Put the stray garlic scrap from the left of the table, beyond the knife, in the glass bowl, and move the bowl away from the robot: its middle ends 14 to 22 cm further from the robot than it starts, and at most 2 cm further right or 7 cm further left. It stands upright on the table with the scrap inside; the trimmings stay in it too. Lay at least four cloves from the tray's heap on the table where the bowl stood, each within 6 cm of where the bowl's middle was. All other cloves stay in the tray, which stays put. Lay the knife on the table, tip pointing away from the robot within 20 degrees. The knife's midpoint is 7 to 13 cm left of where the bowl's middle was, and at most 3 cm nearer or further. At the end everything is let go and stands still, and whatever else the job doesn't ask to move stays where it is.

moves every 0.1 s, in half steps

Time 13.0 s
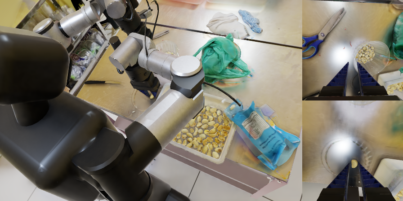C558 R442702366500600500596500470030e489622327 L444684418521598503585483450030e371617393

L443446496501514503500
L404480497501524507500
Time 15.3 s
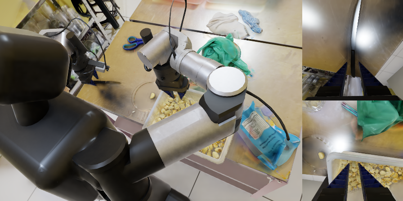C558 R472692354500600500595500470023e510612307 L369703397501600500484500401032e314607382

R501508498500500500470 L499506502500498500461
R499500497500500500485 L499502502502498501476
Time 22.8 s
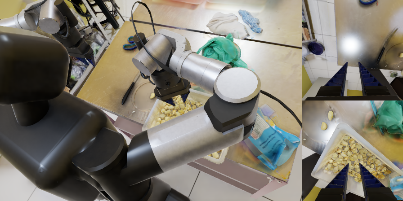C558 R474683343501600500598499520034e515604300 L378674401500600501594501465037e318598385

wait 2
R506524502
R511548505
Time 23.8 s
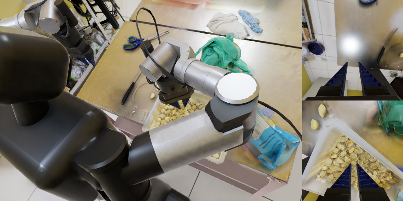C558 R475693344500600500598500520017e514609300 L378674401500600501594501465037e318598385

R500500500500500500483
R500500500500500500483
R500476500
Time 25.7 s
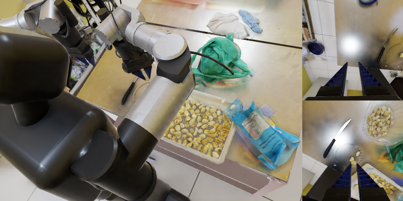C558 R442683377500600500598500521017e483607333 L378674401500600501594501465037e318598385

R466580540
R484584517
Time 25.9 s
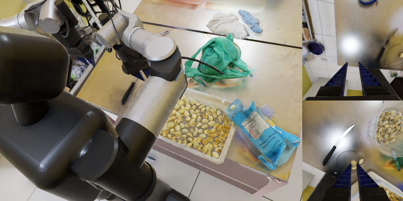C558 R438691381500600500598500521017e477611335 L378674401500600501594501465037e318598385

R491576505
R500554500
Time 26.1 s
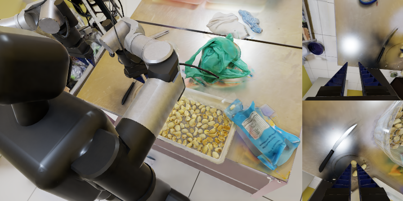C558 R438698381500600500598500520017e475615336 L378674401500600501594501465037e318598385

R501536498
R502518501500500500514
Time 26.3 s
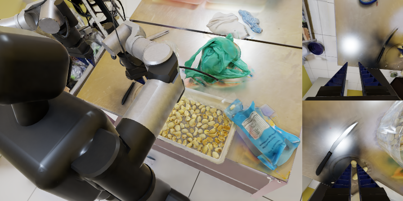C558 R438701381500600500598500520018e475616335 L378674401500600501594501465037e318598385

R500506500500500500514
R500500500500500500511
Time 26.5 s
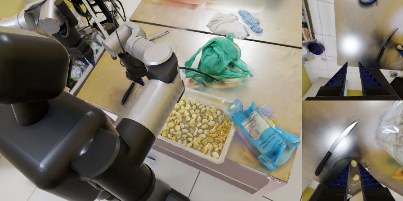C558 R438701381500600500598500520029e475617335 L378674401500600501594501465037e318598385

R500500500
R500502500
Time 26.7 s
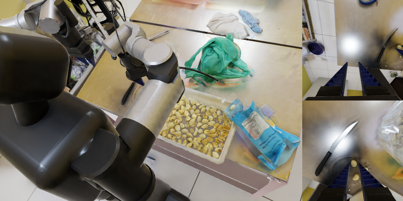C558 R438701381500600500598500520030e475616335 L378674401500600501594501465037e318598385

R502502501
R500500500
R500466500
R503432499500498500500
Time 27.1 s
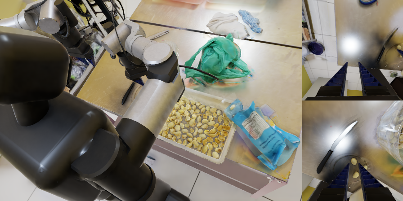C558 R438697381500600499598500520030e476614335 L378674401500600501594501465037e318598385

R516400487502494501500
R526390469502494501500
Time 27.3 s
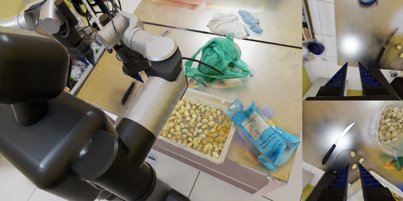C558 R440687378500600499598500522030e480609334 L378674401500600501594501465037e318598385

R545426436502494501500
R562466407500492500500
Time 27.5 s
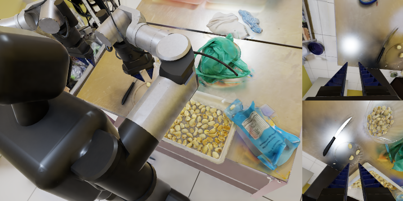C558 R446680371500600500597500524030e489605329 L378674401500600501594501465037e318598385

R573498385498492499500
R569508385500492500500
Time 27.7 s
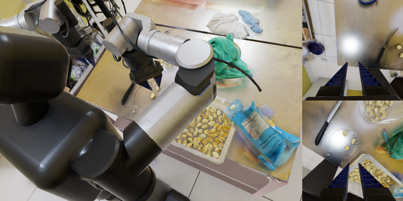C558 R454680359500600500597500526030e499605321 L378674401500600501594501465037e318598385

R569512384500494500500
R570512386500494500500e578486394
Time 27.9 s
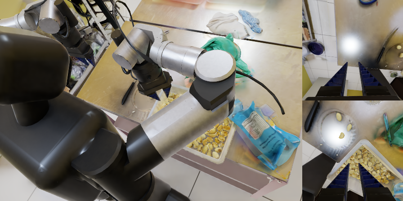C558 R461681347500600500596500528030e508604311 L378674401500600501594501465037e318598385

R558510405
R546508424500496500500
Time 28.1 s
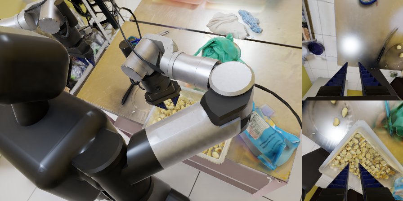C558 R467682338500600500596500529030e514603302 L378674401500600501594501465037e318598385

R523504460
R505502487
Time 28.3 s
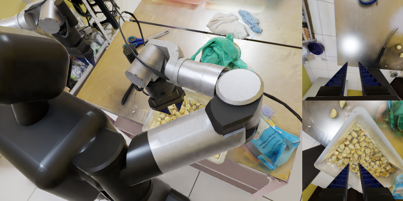C558 R469683335500600500595500530030e515602298 L378674401500600501594501465037e318598385

hold
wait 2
R507526503
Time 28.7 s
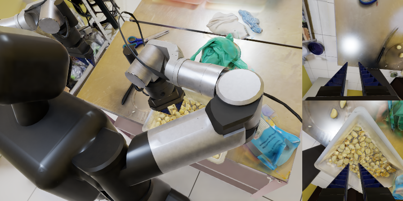C558 R469684335500600501595499530030e515603298 L378674401500600501594501465037e318598385

R513554505
R509552499
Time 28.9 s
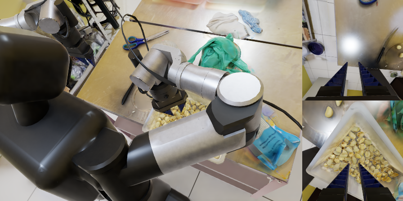C558 R471689336500600501595499530030e516605297 L378674401500600501594501465037e318598385

R502538496
R500520500500500500470
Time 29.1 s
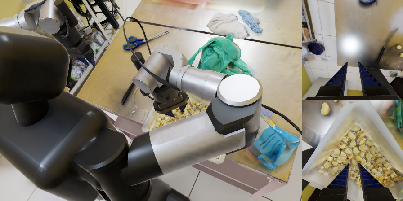C558 R471692336500600501595499530023e515607298 L378674401500600501594501465037e318598385

R499508497497500501470
R500502500500500500484
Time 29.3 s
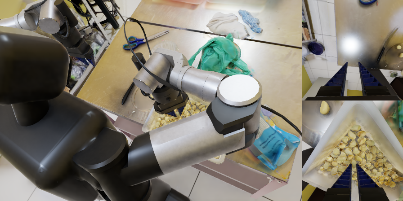C558 R471693336500600500595500530015e515608298 L378674401500600501594501465037e318598385

R500500500500500500485
R499500497500500500485
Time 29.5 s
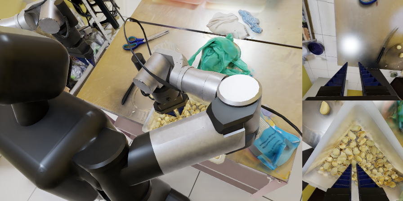C558 R471693336500600501595500530015e515607298 L378674401500600501594501465037e318598385

hold
R500476500
R499450502
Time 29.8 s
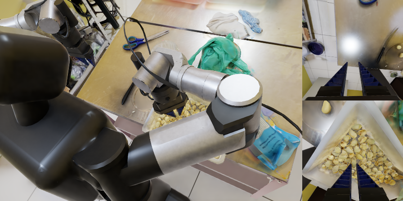C558 R470690335500600499595500530015e515606298 L378674401500600501594501465037e318598385

R491434511
R483432515
